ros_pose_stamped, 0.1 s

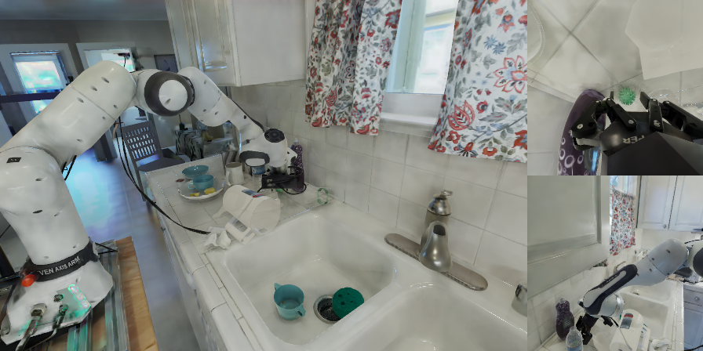R 751 194 22, 32 43 -85, -80 60 0, 63. Camera 171 -684 532, 46 80 -39, 85 -52 -8
pose: {position: {x: 0.7506, y: 0.1943, z: 0.0220}, orientation: {x: -0.430, y: 0.860, z: 0.125, w: 0.246}}
gripper: {position: 0.0626}

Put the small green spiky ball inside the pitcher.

pose: {position: {x: 0.7504, y: 0.1943, z: 0.0229}, orientation: {x: -0.431, y: 0.859, z: 0.126, w: 0.246}}
gripper: {position: 0.0580}
